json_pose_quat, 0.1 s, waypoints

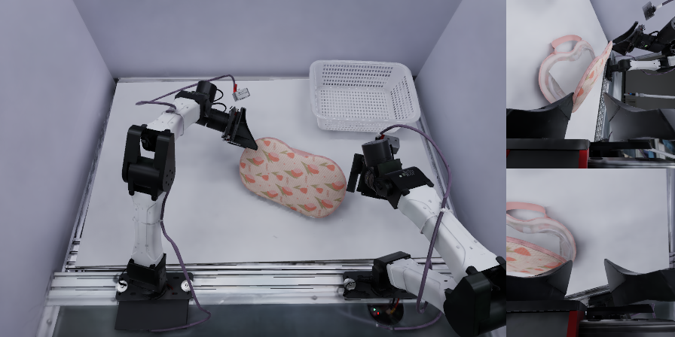R 239 -273 126, 55 -15 -82, -26 -97 1, 68. L 375 42 140, -16 -93 -32, -53 -20 83, 64. Camera -167 42 954, 49 0 -87, -1 -100 0
{"right": {"position": [0.239, -0.273, 0.126], "rotation": [0.042, 0.946, -0.122, 0.298], "gripper": 0.068}, "left": {"position": [0.375, 0.042, 0.140], "rotation": [0.574, 0.767, -0.269, 0.100], "gripper": 0.064}}

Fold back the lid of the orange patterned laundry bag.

{"right": {"position": [0.239, -0.274, 0.126], "rotation": [0.039, 0.946, -0.123, 0.297]}, "left": {"position": [0.351, 0.046, 0.138], "rotation": [0.553, 0.735, -0.360, 0.153], "gripper": 0.065}}
